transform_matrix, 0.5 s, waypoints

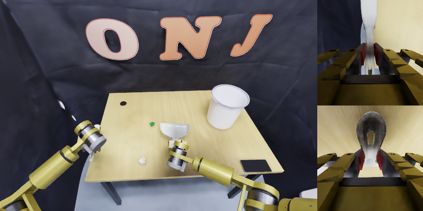R 576 -111 68, 53 -3 -85, 7 100 0, 25. L 488 366 138, 24 25 -94, 14 -96 -22, 18. Base. Camera 58 -1 921, 71 0 -70, 0 -100 0
right matrix: -0.844 0.072 0.532 0.576 0.063 0.997 -0.034 -0.111 -0.533 0.005 -0.846 0.068; gripper: 0.025
left matrix: 0.960 0.141 0.243 0.488 0.077 -0.964 0.254 0.366 0.270 -0.225 -0.936 0.138; gripper: 0.018
base: 0.000 0.000 0.000

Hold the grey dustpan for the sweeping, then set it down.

right matrix: -0.851 0.076 0.520 0.574 0.068 0.997 -0.033 -0.108 -0.521 0.008 -0.853 0.097; gripper: 0.000
left matrix: 0.960 0.140 0.241 0.488 0.077 -0.964 0.253 0.367 0.268 -0.225 -0.937 0.138; gripper: 0.000
